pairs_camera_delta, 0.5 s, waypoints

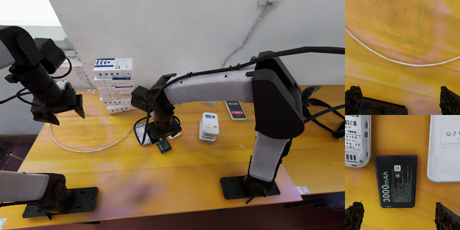R -35 92 563, -3 63 78, 88 -35 32, 70. L -338 11 468, -5 62 78, 92 -27 27, 76. Camera 553, 6 -62 -78

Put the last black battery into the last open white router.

R: position x=+0 y=+30 z=+26 rotation rx=+0.7 ry=-1.7 rz=-0.5 grip=-1 | L: position x=+0 y=+0 z=+0 grip=-1
